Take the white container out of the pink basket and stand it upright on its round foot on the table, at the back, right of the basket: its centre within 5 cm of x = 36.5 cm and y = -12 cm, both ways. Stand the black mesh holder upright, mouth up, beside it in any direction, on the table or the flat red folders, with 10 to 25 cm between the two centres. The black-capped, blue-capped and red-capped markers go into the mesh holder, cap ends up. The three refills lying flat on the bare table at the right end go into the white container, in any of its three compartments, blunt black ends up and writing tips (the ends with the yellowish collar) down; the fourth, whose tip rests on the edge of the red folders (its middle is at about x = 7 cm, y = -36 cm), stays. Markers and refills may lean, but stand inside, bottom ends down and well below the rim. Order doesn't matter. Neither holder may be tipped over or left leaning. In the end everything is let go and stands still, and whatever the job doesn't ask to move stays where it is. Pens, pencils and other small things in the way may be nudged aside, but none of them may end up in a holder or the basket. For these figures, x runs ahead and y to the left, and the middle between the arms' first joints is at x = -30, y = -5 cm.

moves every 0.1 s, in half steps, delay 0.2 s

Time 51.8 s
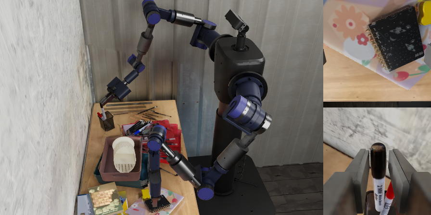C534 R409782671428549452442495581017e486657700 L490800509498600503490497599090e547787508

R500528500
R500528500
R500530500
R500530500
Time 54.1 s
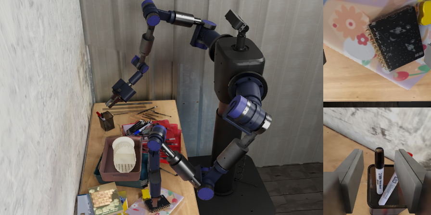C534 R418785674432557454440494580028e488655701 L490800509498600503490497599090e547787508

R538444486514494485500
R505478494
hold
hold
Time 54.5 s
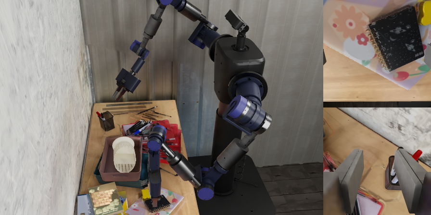C534 R429772669443571459436493576027e503632705 L490800509498600503490497599090e547787508

hold
R502506500502500498500e498502500
R504524496506500497500e490510499
R507546493513498491500e480520498
R515566488518498486500e472528499
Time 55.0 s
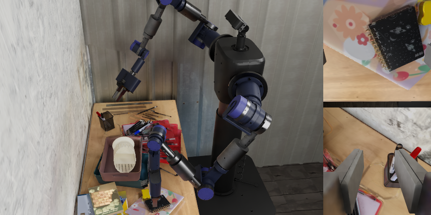C534 R430773670444573460436492576027e502633705 L490800509498600503490497599090e547787508

R522580484520498484500e464538498
R532590481522496480500e458546500
R542592482525496476500e456552501
R550590483525496473500e455556503
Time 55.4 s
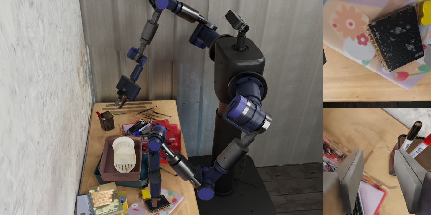C534 R433788667453583470433489574027e496639705 L490800509498600503490497599090e547787508

R558584484525496471500e455558503
R564574487523496468500e459560504
R566562489521492470500e461558506
R565550491517496470500e465556506
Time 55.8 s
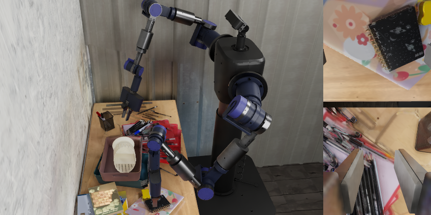C534 R444806664472595486428489569027e487650706 L490800509498600503490497599090e547787508

R559538494515496471500e471550507
R551528495511498475500e477542506
R539518496508498481500e483532504
R524510499505498488500e490520503
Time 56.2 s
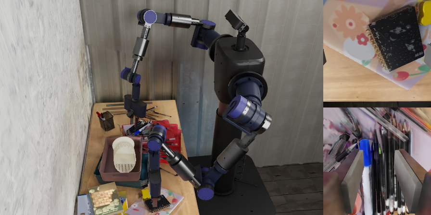C534 R457815663493600497424496565027e481660707 L490800509498600503490497599090e547787508

R508504499e496508502
hold
hold
hold
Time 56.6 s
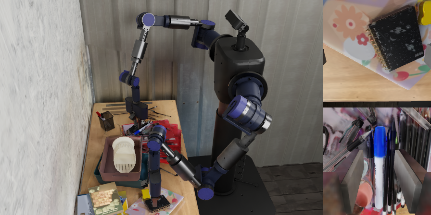C534 R462817662500600500423500564027e479664707 L490800509498600503490497599090e547787508

hold
R498500498500500502473
R498502498500500500473
R496500498500500500491
R496500498
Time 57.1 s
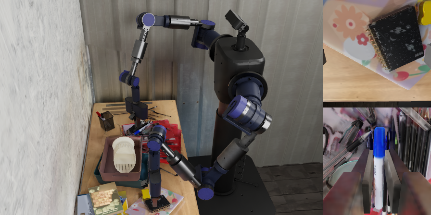C534 R461817662500600500423500564005e479664707 L490800509498600503490497599090e547787508

R496502496
R496502496
R496502498
R496500498
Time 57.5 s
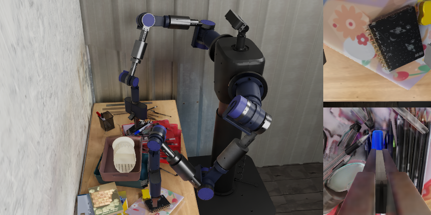C534 R460817662500600500423499564000e478665707 L490800509498600503490497599090e547787508

R496502496
R496502496
R496502496
R496500496
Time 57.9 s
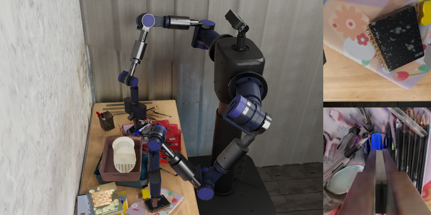C534 R460818661499600500423499564000e478666707 L490800509498600503490497599090e547787508

R496500498
R496502498
R496502496
R496502496
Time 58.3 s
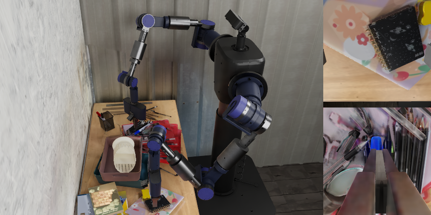C534 R459818661499600500423499564000e478666707 L490800509498600503490497599090e547787508

R496502496
hold
R498500498
R498502498
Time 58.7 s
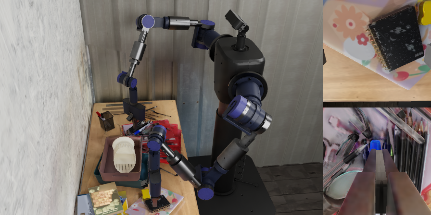C534 R458818660500600500423499564000e478667707 L490800509498600503490497599090e547787508

R496502496
R496502496
R496502496
R496504496
